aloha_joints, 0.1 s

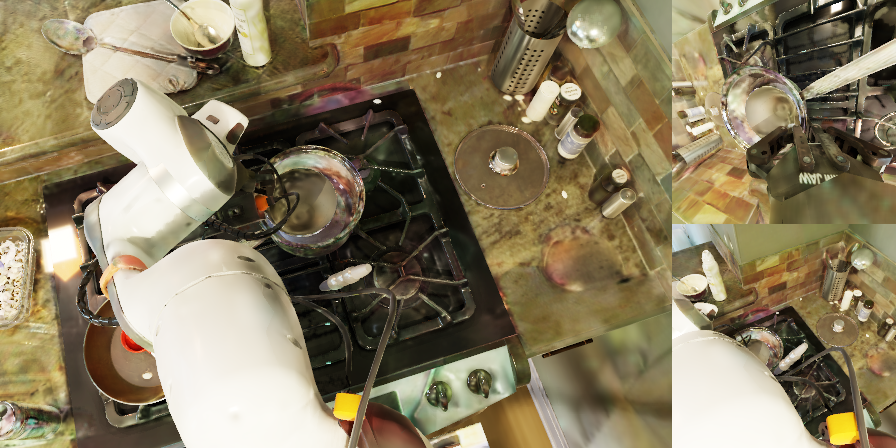R joints -4 2 11 -121 -23 116 25, 529 -8 188, -4 -35 -94, 10 93 -35, 12. Camera 145 -30 1041, 35 -10 -93, -27 -96 0
[-0.063, 0.042, 0.197, -2.107, -0.402, 2.017, 0.441, 0.13]

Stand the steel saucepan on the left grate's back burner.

[-0.015, 0.084, 0.240, -2.042, -0.419, 1.982, 0.452, 0.00]
